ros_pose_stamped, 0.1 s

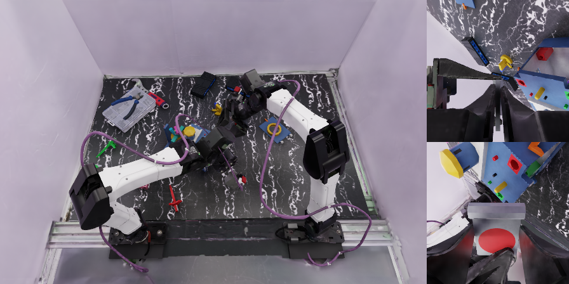R 306 9 185, -8 72 -69, -15 -69 -70, 51. L 255 1 187, 45 -46 -77, -34 71 -62, 5. Camera -178 29 962, 50 1 -87, -1 -100 -1
right_pose: {position: {x: 0.3060, y: 0.0094, z: 0.1854}, orientation: {x: -0.918, y: 0.051, z: 0.068, w: 0.387}}
right_gripper: {position: 0.0514}
left_pose: {position: {x: 0.2551, y: 0.0010, z: 0.1869}, orientation: {x: -0.241, y: 0.908, z: -0.298, w: 0.168}}
left_gripper: {position: 0.0050}

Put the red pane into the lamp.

right_pose: {position: {x: 0.3059, y: 0.0094, z: 0.1855}, orientation: {x: -0.918, y: 0.051, z: 0.068, w: 0.388}}
right_gripper: {position: 0.0781}
left_gripper: {position: 0.0000}
